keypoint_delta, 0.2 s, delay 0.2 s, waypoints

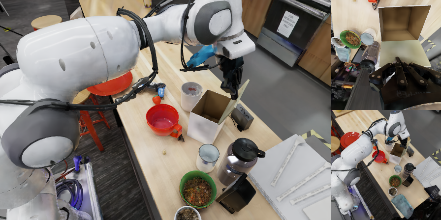R 228 442 453, 30 93 -21, 55 2 83, 0. Camera 697, 0 75 66, 100 0 0

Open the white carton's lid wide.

R514509492508497494512497502
